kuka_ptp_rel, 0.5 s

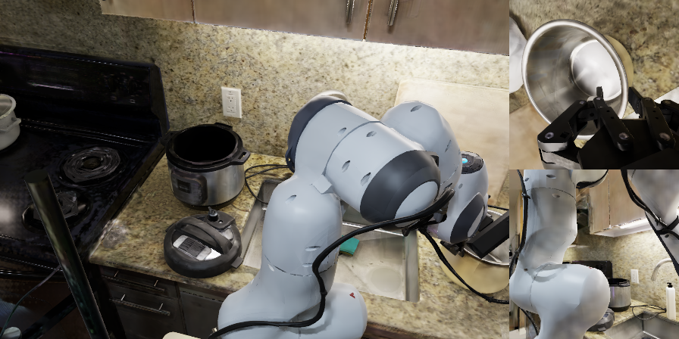R joints 19 -2 -65 -145 -20 167 -68, 400 -385 284, 25 -33 -91, -60 69 -41, 38. Camera -416 -33 1098, 76 18 -62, 23 -97 0

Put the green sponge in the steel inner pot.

PTP_REL {A1 -7.11, A2 -12.22, A3 7.31, A4 -1.74, A5 -17.01, A6 -9.16, A7 11.16}
GRIP(37.7)
